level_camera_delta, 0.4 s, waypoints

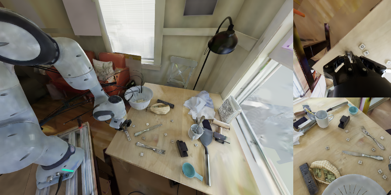R -189 692 370, -1 100 -1, 87 2 49, 17. Camera 709, -1 68 73, 100 2 0

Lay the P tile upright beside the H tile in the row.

R503503500501499498483
